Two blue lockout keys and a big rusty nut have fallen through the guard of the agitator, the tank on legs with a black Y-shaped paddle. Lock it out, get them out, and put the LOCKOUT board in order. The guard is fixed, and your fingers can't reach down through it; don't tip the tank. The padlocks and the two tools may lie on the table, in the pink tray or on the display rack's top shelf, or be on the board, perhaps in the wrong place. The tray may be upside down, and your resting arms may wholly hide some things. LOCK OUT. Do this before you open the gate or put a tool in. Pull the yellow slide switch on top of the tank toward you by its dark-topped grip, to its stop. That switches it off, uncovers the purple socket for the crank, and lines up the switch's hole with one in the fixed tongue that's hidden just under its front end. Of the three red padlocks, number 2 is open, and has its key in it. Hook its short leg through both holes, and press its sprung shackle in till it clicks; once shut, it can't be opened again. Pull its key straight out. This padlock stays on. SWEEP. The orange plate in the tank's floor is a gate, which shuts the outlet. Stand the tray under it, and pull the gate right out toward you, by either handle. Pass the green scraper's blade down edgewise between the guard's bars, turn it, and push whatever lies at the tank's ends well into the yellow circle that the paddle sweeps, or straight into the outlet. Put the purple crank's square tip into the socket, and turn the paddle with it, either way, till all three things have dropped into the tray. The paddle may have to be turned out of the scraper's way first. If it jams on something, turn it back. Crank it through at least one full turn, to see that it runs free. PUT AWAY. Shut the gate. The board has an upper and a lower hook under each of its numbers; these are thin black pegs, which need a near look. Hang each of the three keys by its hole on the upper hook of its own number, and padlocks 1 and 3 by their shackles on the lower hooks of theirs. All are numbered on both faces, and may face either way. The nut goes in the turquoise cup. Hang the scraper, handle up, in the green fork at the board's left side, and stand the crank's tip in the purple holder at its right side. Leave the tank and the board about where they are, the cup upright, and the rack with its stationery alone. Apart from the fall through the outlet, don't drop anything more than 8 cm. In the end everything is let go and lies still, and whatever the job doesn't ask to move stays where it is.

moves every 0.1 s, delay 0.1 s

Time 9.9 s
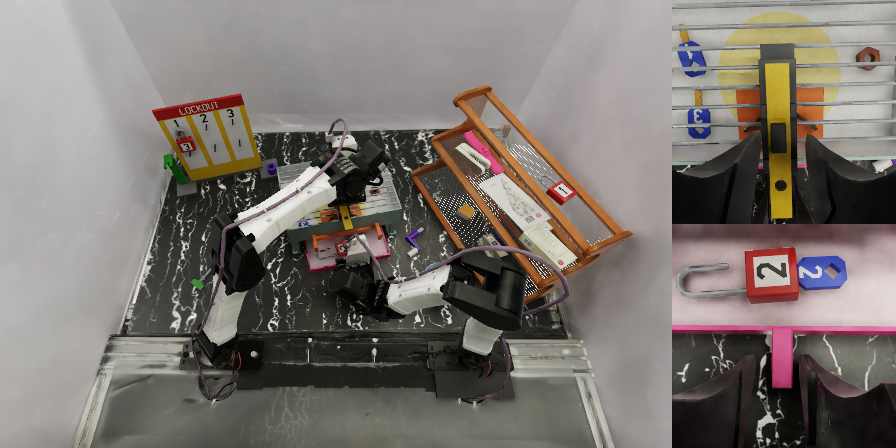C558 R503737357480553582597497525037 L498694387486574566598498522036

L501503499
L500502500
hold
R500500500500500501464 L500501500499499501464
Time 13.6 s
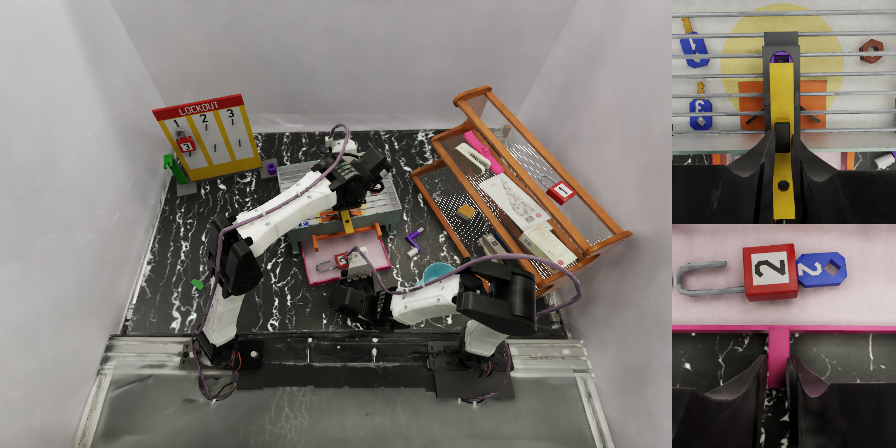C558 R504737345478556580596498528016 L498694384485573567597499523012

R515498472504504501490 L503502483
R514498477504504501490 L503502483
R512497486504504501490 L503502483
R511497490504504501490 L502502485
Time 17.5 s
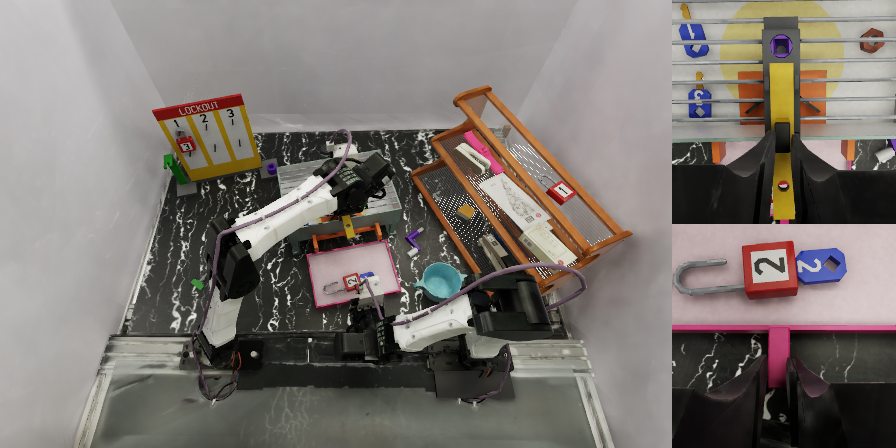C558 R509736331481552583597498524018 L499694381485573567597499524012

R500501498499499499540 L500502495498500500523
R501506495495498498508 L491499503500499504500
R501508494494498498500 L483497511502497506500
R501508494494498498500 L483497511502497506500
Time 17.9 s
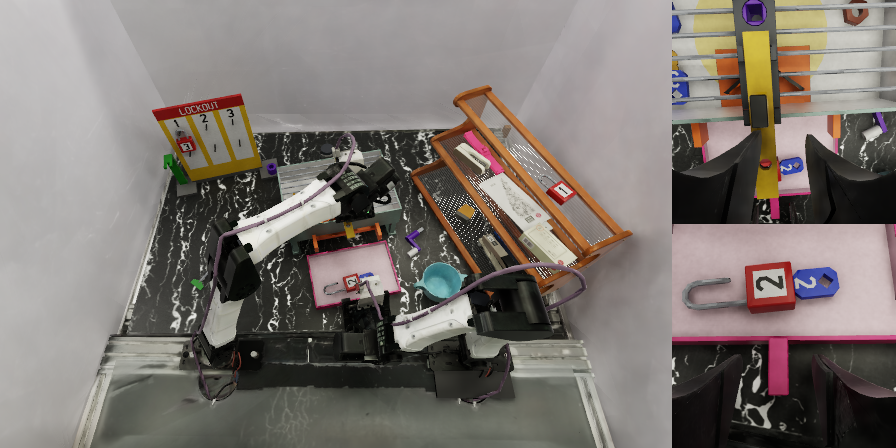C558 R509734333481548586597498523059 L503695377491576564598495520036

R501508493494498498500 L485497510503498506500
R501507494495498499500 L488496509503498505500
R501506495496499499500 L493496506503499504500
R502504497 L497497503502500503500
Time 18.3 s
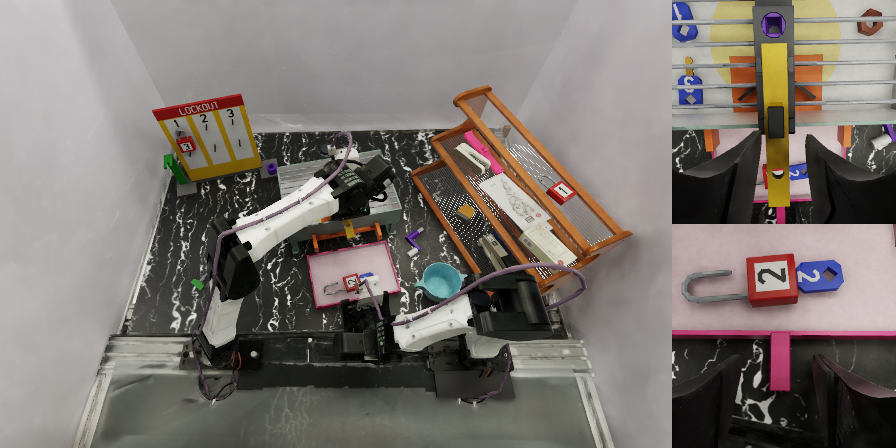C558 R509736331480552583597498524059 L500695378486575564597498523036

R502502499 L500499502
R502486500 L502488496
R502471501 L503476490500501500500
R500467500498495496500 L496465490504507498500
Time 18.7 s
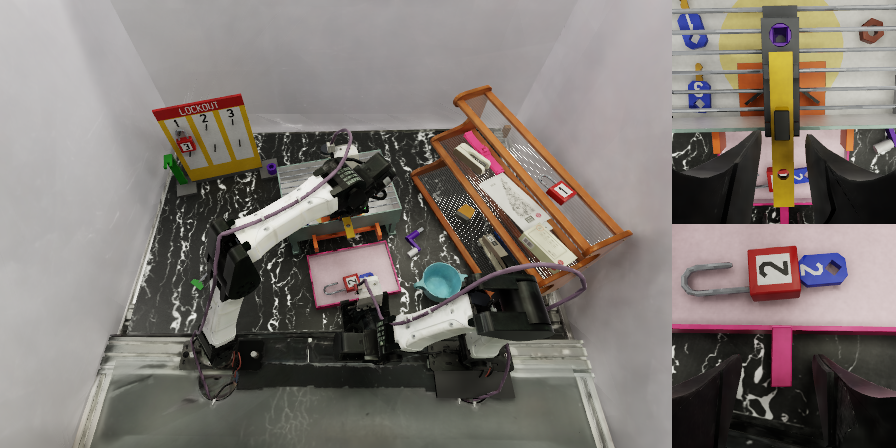C558 R509734330480553582597498525059 L499690379486574566597498523036

R499471500496489492500 L486463490507512498500
R502485501495483486500 L479469489509518498500
R504495502494480482500 L480463494513522493500
R502499502493478480500 L484464500515524490500
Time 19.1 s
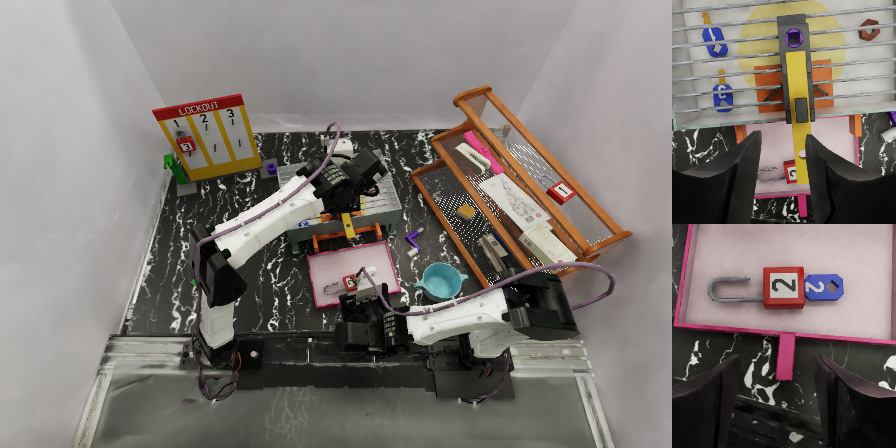C558 R509726330475559577593494535059 L492682376493569572599499511036

R499500501492476481500 L489470504515525488500
R496499501492476482500 L494480504515527489500
R493496501492475484500 L499486502515528489500
R491494502492475485500 L501488499516530489500
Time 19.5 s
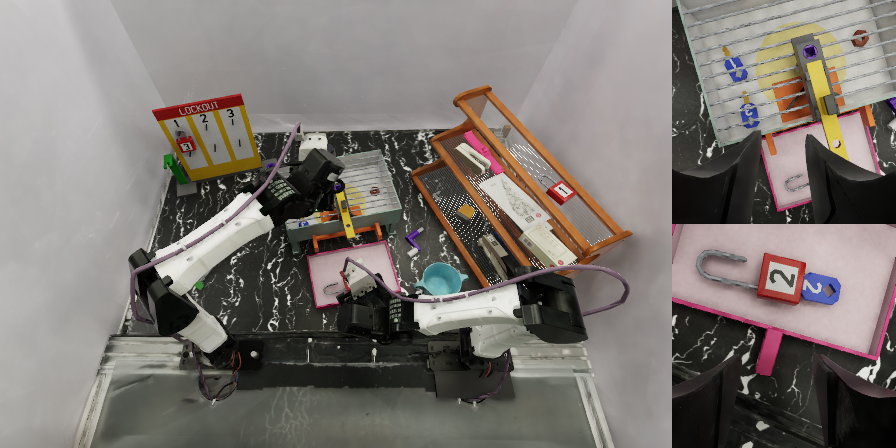C558 R510727330472570566582482554059 L481677376510560579599494492036

R493495503491475485500 L501486497517530487500
R494495504491475485500 L502485494517531487500
R495497504491474485500 L502485491518531487500
R495499504491474484500 L504486486518532487500
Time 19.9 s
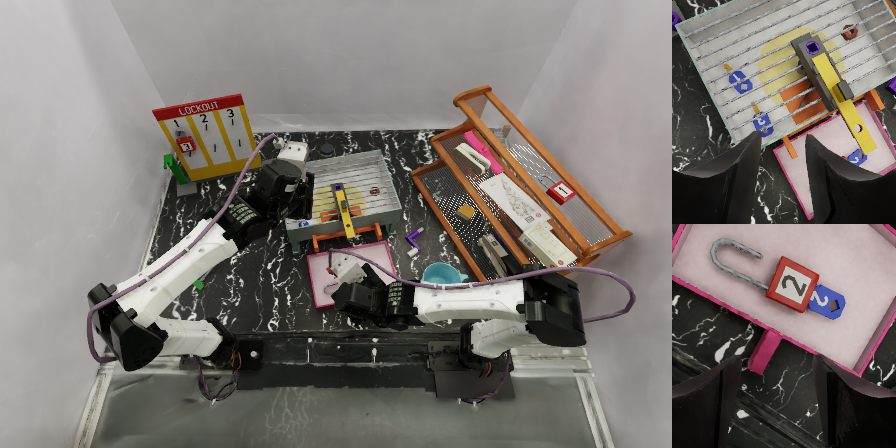C558 R510725332470579554567477571059 L473676375530550582595490471036

R496502504491474483500 L504488482518533488500
R496504505490474482500 L505488477519534488500
R496504505490474483500 L506487473519534488500
R497504506490474483500 L507487468519535489500
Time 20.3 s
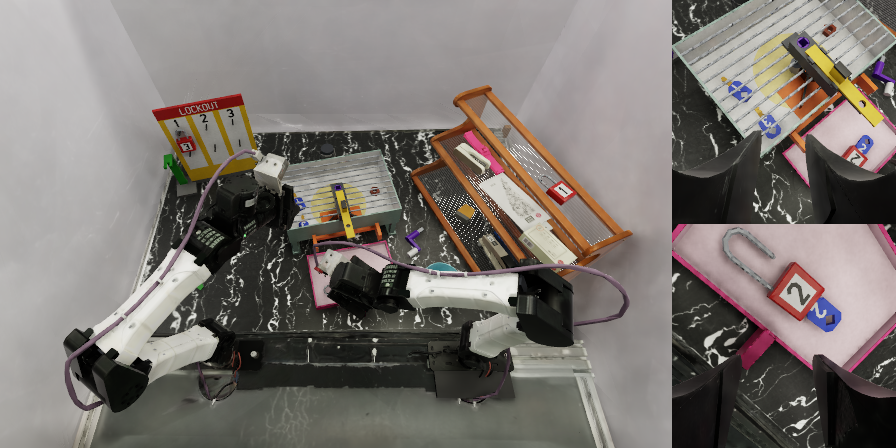C558 R510725334472588540546476585059 L467677371549536579587488451036

R497504505490474483500 L507486463519535490500
R497505505490474483500 L508484459519535490500
R498506506490475484500 L508485456518534491500
R500506503492481488500 L513487464514529493500
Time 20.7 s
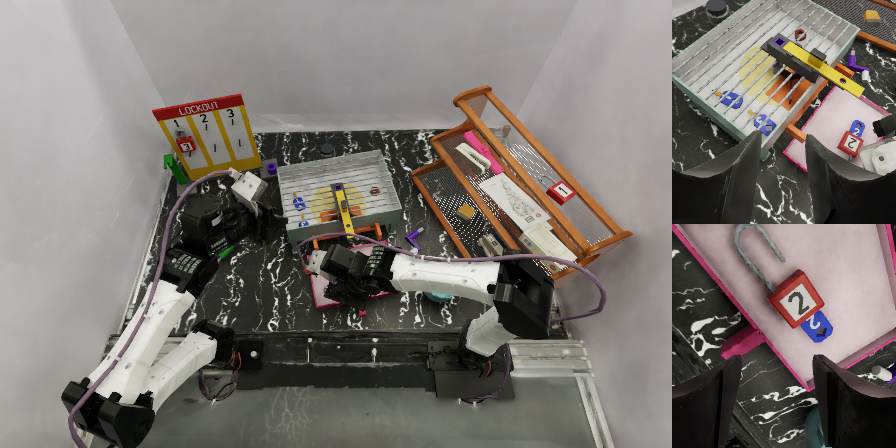C558 R509725336479594526522478595059 L463674363567521571574491434036

R501506503492483489500 L514489466512527494500
R501505502493485490500 L514490468510525495500
R498505503493486491500 L510495469508523495500
R499505503494488492500 L508495473507519496500
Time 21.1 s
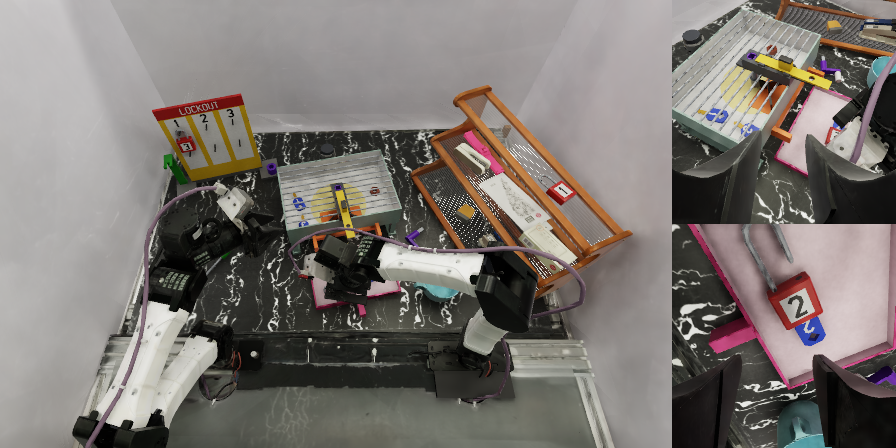C558 R510725338485597519506482598059 L462670356577511563563495423036

R500506504493486490500 L510498478505517497500
R499507505492483488500 L512501484503514498500
R498507504493486490500 L511503489502512498500
R500508504493485489500 L509504492501510498500
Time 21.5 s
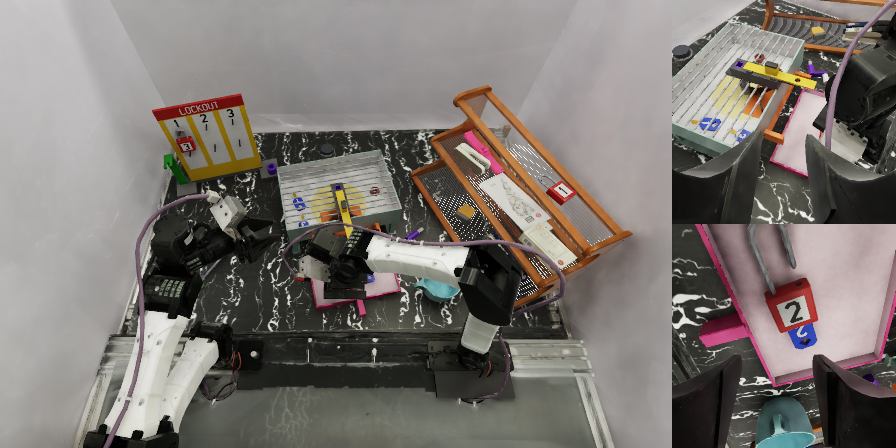C558 R509726340492599512492487599059 L463669353581508558558497419036

R502508502492484488500 L508504493501509498500
R501506503492486489500 L508502493502508498500
R501509503491485488500 L507502494502507499500
R502510503491484487500 L506499495502506499500
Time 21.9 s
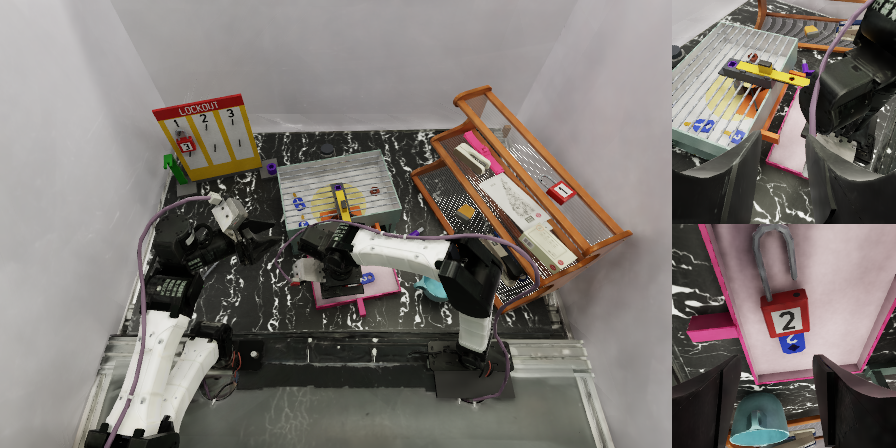C558 R508726342499600507478493597059 L464670352584507554555497416036

R504509501491485488500 L504497496501504499500
R504507499493490492500 L502498498
R506505497495494495500
R505503497496497497500
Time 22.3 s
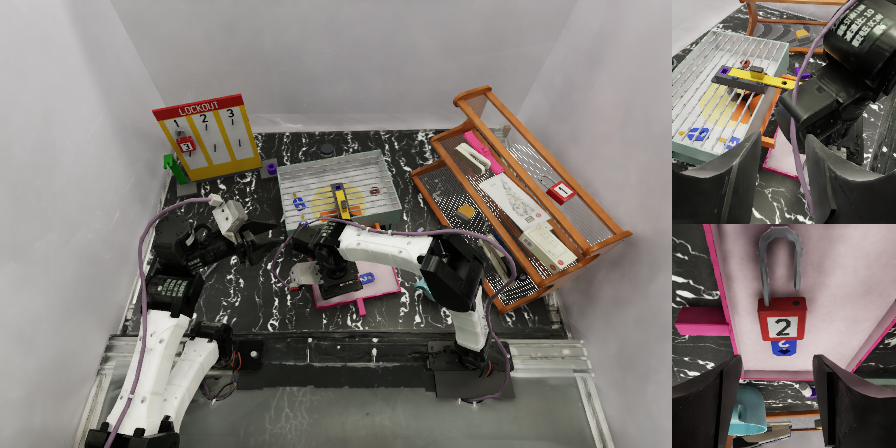C558 R508728343507600503467499594059 L465669351586505551551498414036

R503503498496499498500 L500502501
R503503498497500498500 L500502501
R502503498497500498500 L499502501
R501503498 L498502502
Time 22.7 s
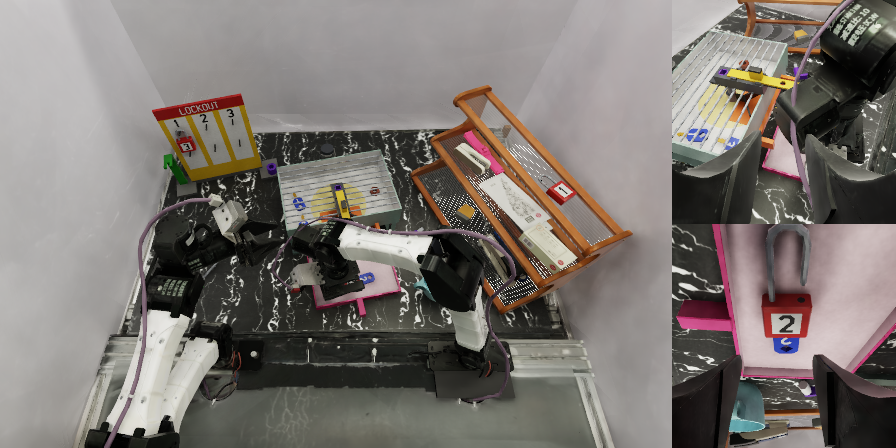C558 R509728343508600501466501594059 L465669351586505551551498414036

R501502499 L498502502
hold
hold
hold
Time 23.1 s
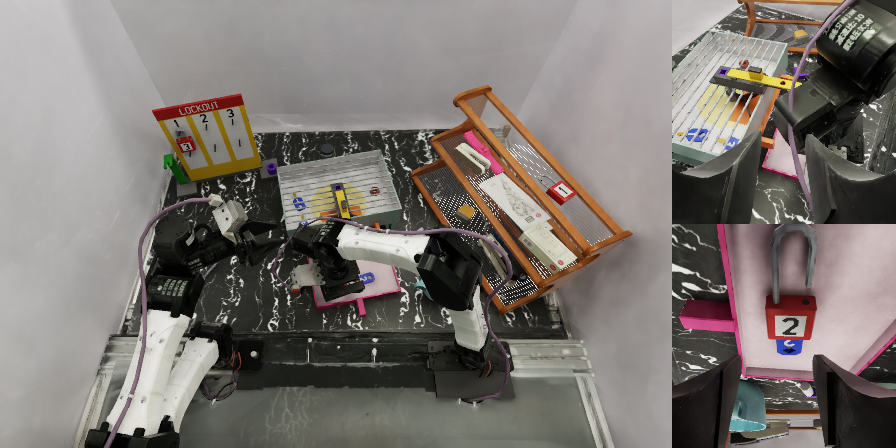C558 R510728343509600500466503594059 L465669351586506550551498414036

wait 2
R500509503
R501516505501501501500
R501520506
R501523505
R501523504
R500521503
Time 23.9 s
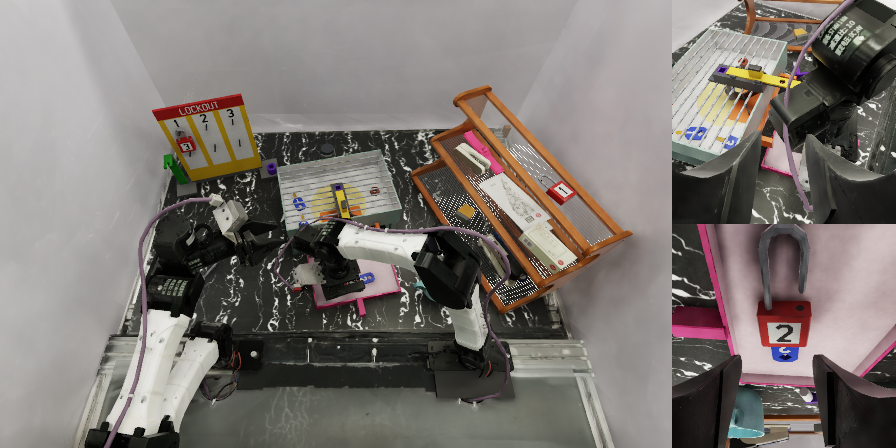C558 R510732344508600500467503594059 L465670351586506551551498414036

R500520503
R501518502
R502517502
R502517501
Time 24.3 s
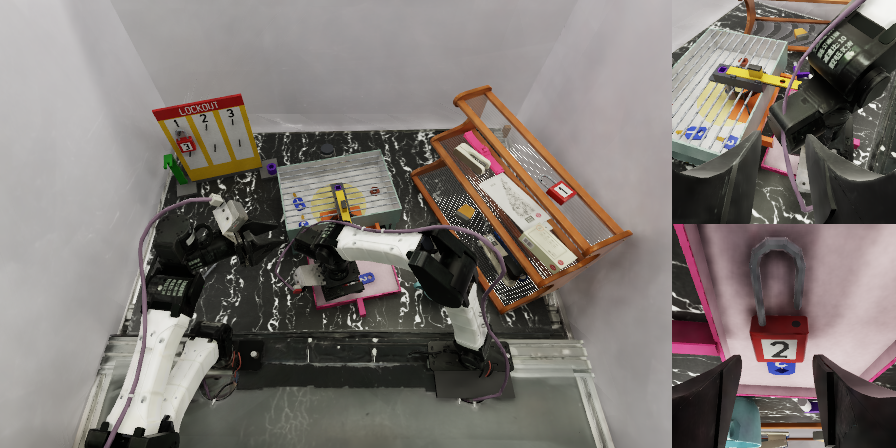C558 R510736345508600500467503594059 L465670351586506551551498414036

R502516501
R502513500
R502511500
R502509500
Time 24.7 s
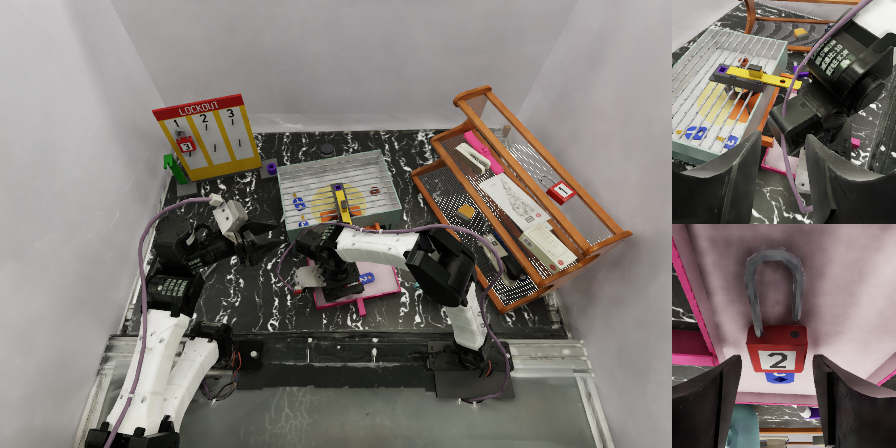C558 R509737345508600500467502594059 L465670351586506551551498414036

R503508499
R503508499
R503508499
R503507499
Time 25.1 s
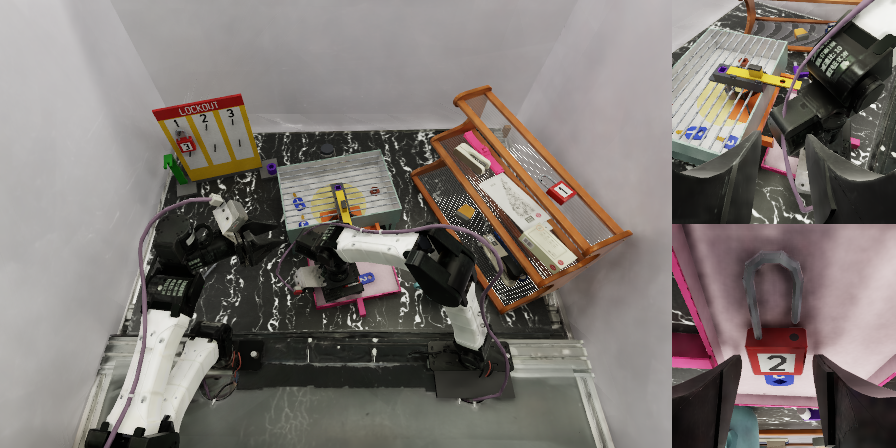C558 R510738345508600500467503594059 L465670351586506551551498414036

R501504500
R500502501
hold
R500500500501500500460
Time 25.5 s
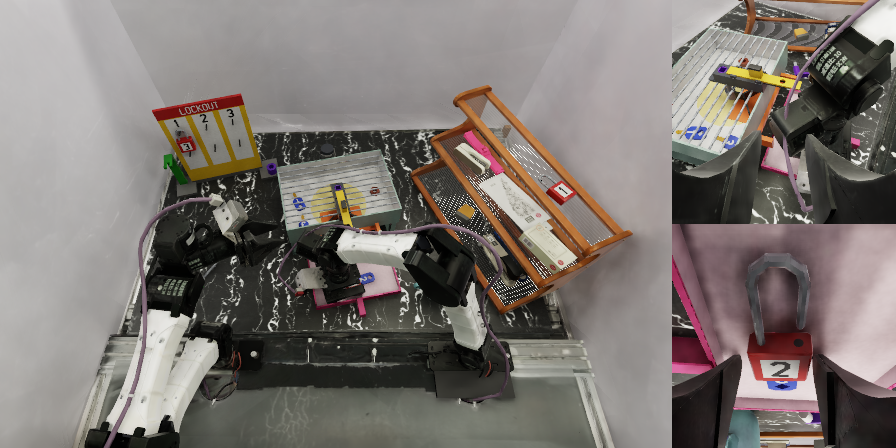C558 R510739345508600500467503594059 L465670351586506551551497414036

R501500500501500500460
R501500500500500500460
R502500498499500499460
R502500498499500499460
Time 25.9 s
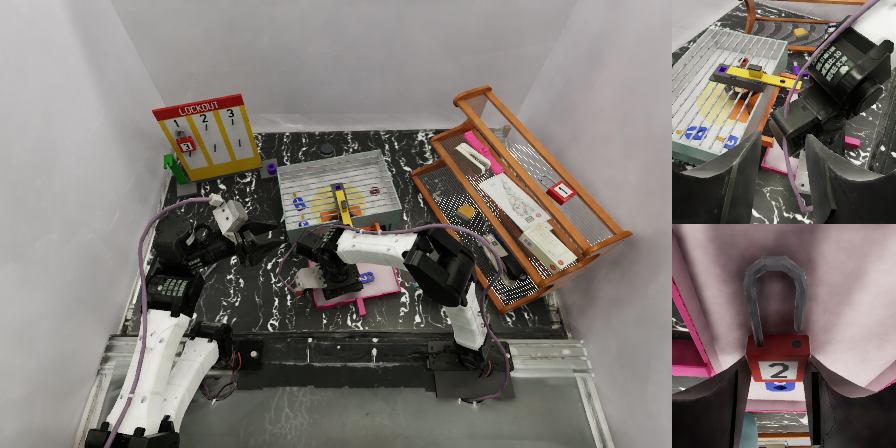C558 R510739345507600501467501594041 L465670351586506551551497414036

R502500498499500499460
R502500498
R502500498
R502500498
R502500498
R502500498
R502500498
R502500498
R502500498
R503486494
R504472489
R504464488504502503490
R499458492510504509490
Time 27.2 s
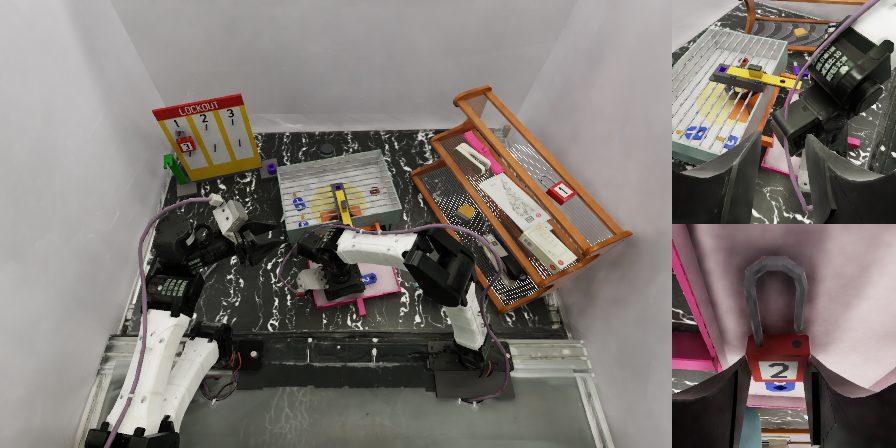C558 R513738343512599498467506594042 L465670351586506551551497414036

R491458498518507516490
R490464503522509519490
R487474509525512522490
R483478513526513524490
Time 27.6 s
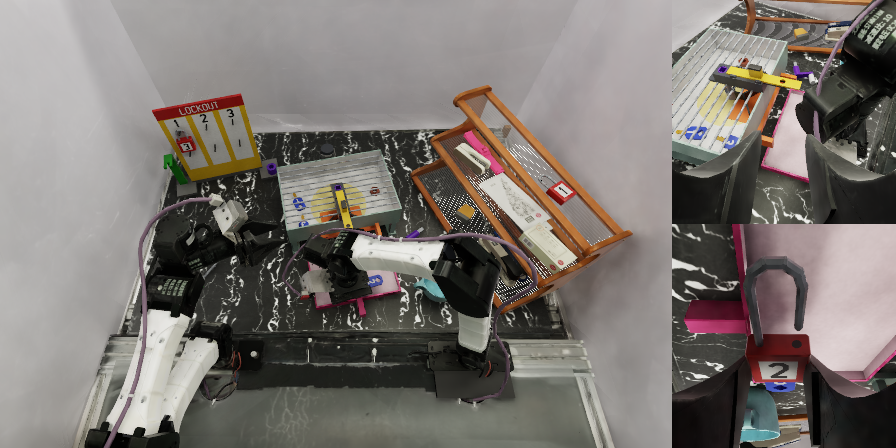C558 R515730339504600509471493595042 L465670351586506551551497414036

R479478516526514526490
R475474518527515529490
R474472518526515531490
R475471518525516532490
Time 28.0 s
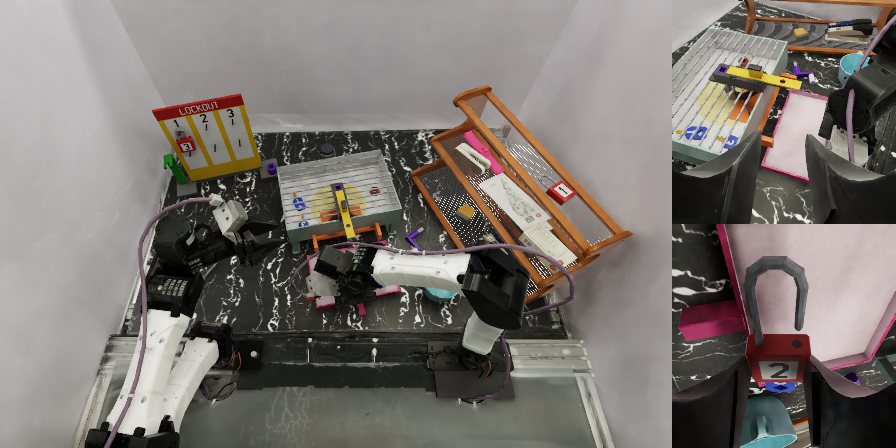C558 R516730340491596527482472594042 L465670351586506551551497414036

R474469518524516533490
R473468518523517535490
R473467518522517536490
R474465518521518537490
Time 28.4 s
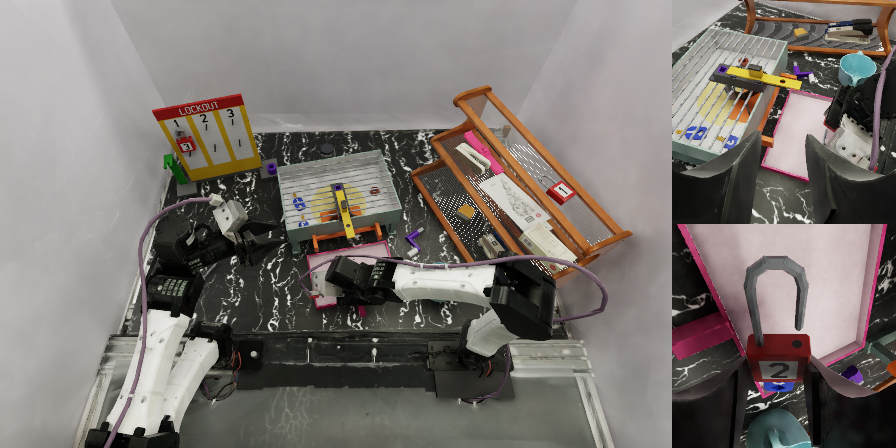C558 R515729341478588543499456590042 L465670351586506551551497414036

R473463517520518538490
R473461517520518539490
R474461516518518540490
R475459516517518541490
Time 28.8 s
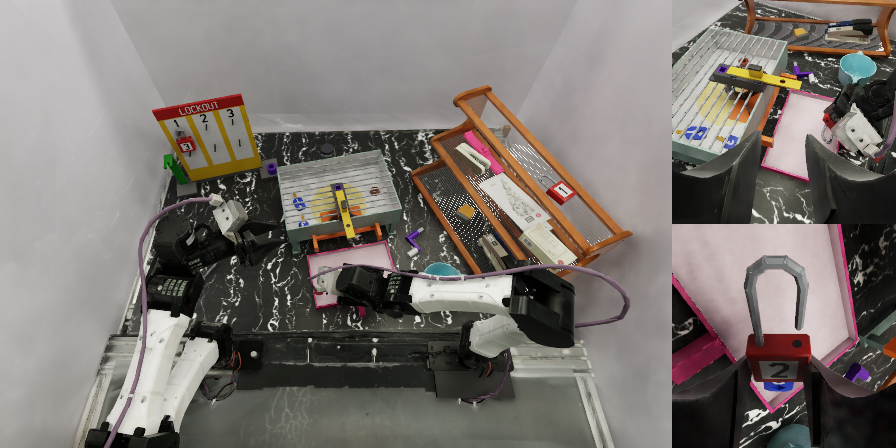C558 R513728343466575557519446582042 L465670351586506551551497414036

R476458516516518542490
R476456515515518543490
R477455514514517544490
R478454513513517544490
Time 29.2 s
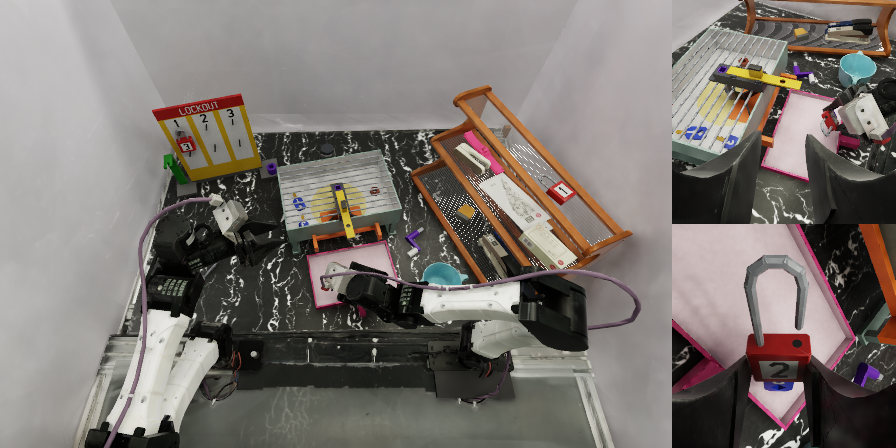C558 R511727345458561568540446574042 L465670351586506551551497414036

R479452513512517545490
R480451512511517546490
R481450511510517547490
R483450510509517548490
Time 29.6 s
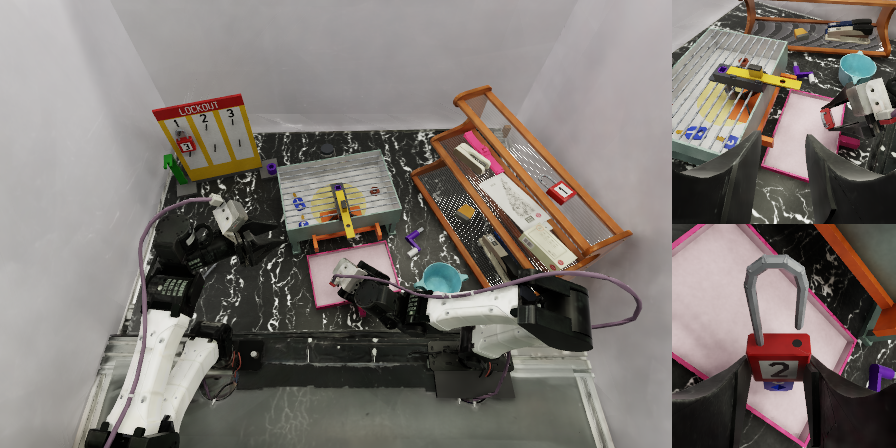C558 R508724347453545576560453564042 L465670351586506551551497414036

R484451510508516548490
R485453509506516547490
R486456511505515546490
R487456512504514546490
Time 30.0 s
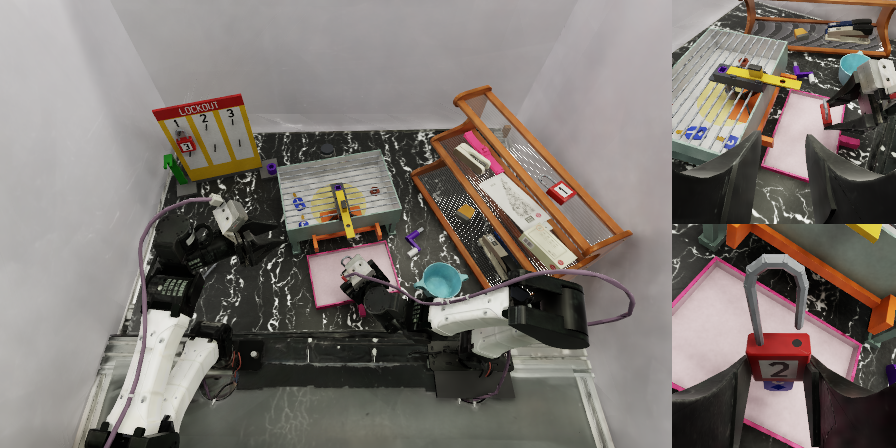C558 R506719349452528583577469555042 L465670351586506551551497414036

R488459515504511539490
R490462515503509532490
R491463516503507526490
R493467516503506521490
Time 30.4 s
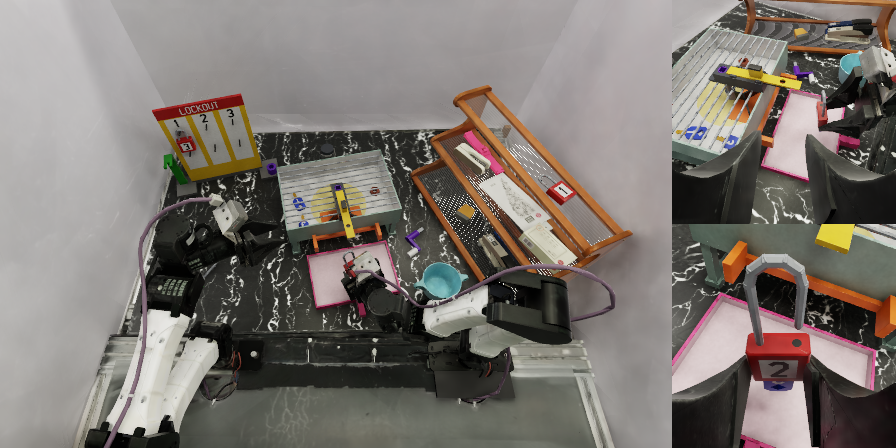C558 R503716351453519586585483550042 L465670351586506551551497414036

R492470515503505518490
R490472514503503517490
R488471511503502517490
R487469509503501517490
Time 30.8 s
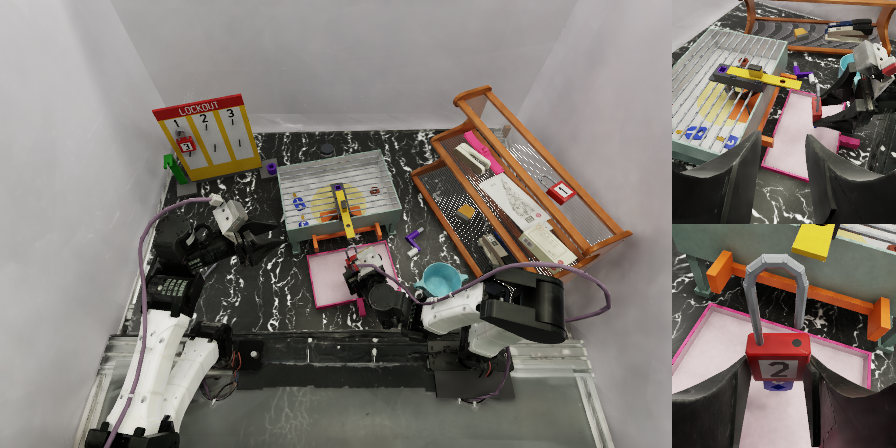C558 R504717354455518588586484548042 L465670351586506551551497414036

R487467506503501517490
R487467505504501517490
R488467506504502517490
R488467506504502517490
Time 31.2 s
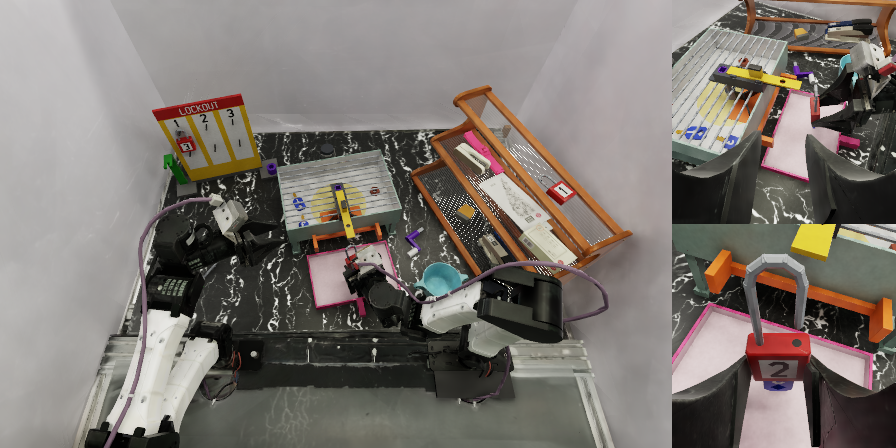C558 R504717354454518587586485548042 L465670351586506551551497414036

R489469506503502516490
R492474505503502513490
R496483503502502509490
R500490501501501505490
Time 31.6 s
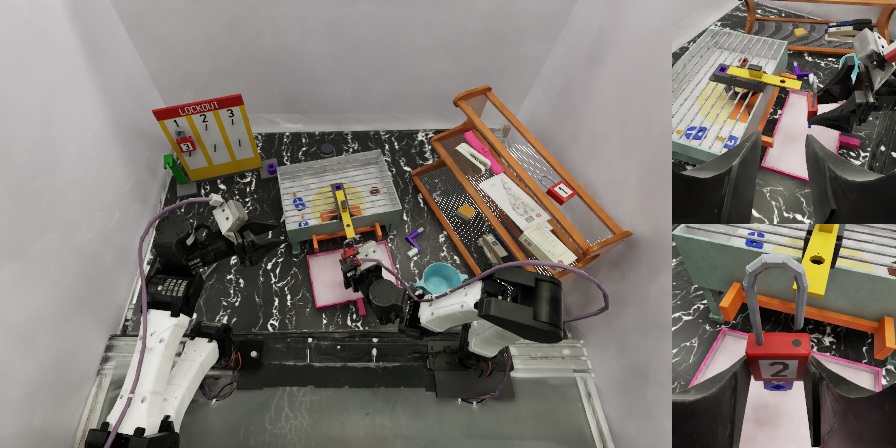C558 R501710356453511588588494547042 L465670351586506551551497414036

R501494501501501503490
R501497500
R501498500
hold
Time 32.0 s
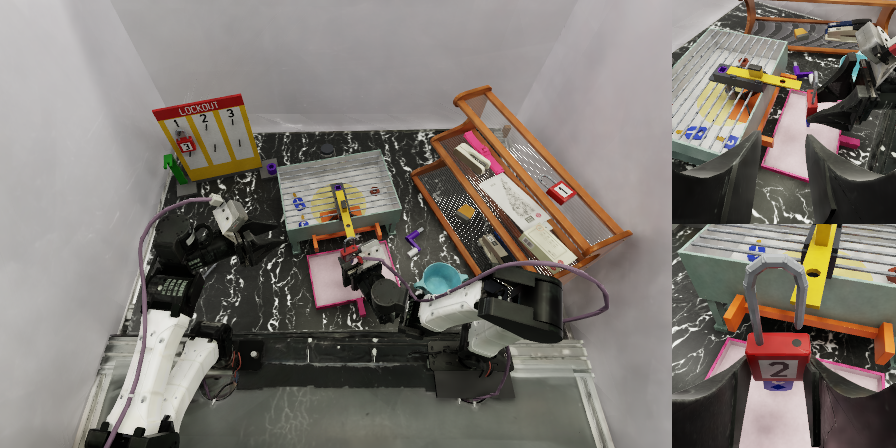C558 R500709356454508588588496546042 L465670351586506551551497414036

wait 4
R501502499
R501502499
R501502499
R501502499
R501503499
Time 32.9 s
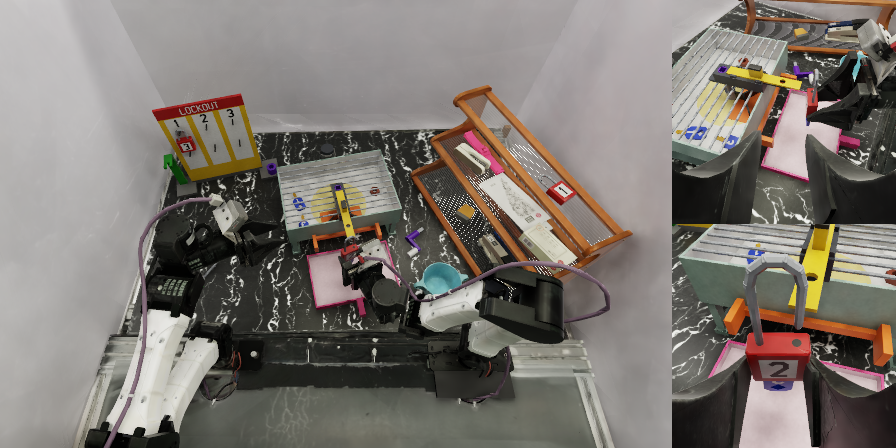C558 R500708356454508588589497546042 L465670351586506551551497414036

R501503499
R501503500
R501503500
R500503505499502498490
R499504511499503498490
R497503519499506498490
R494502525500507499490
R493502521500506499490
R494503519499505499490
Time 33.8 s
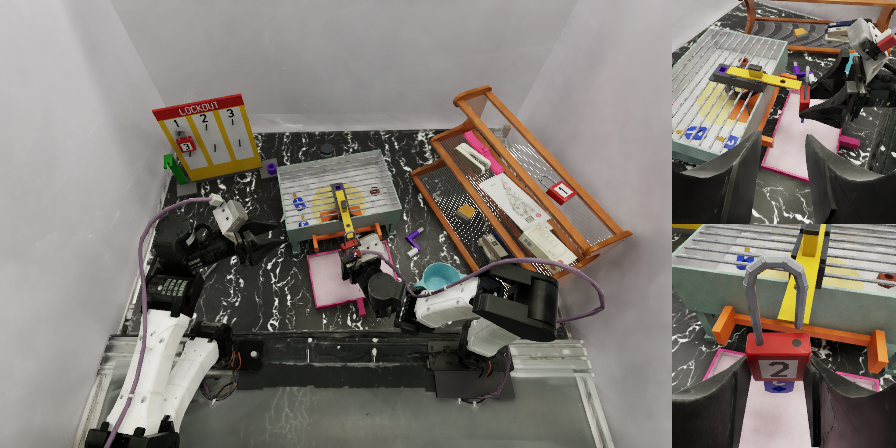C558 R500709362459509591591496541042 L465670351586506551551497414036

R495501517500504500490
R494500517500504500490
R494502516500504499490
R494501511
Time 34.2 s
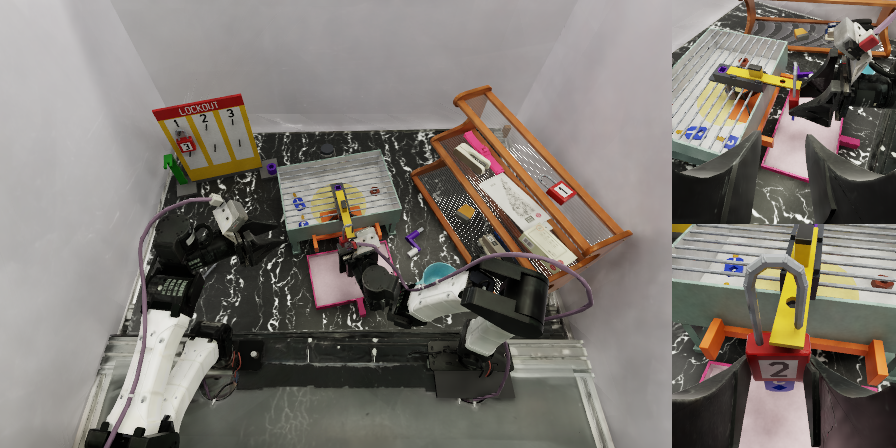C558 R500709366463509592592495538042 L465670351586506551551497414036

R494500510
R495501510500502499490
R494502512500503499490
R493502513500503499490
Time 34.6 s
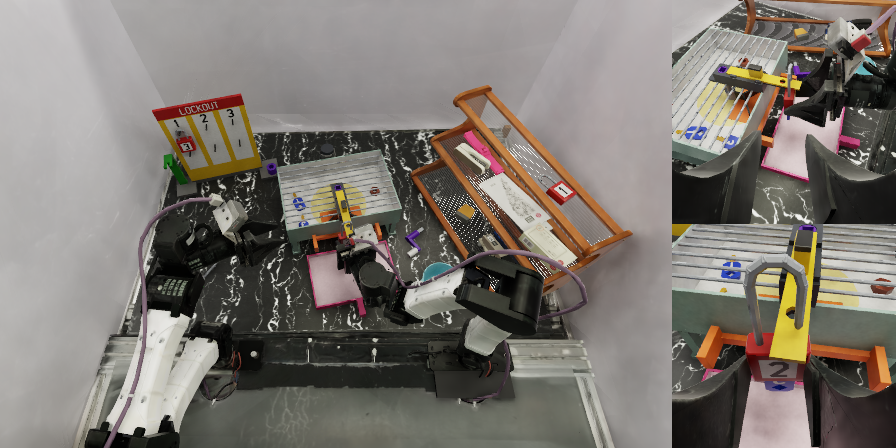C558 R499708368464509593593496536042 L465670351586506551551497414036

R494503510
R497503508
R498503505
R498502505
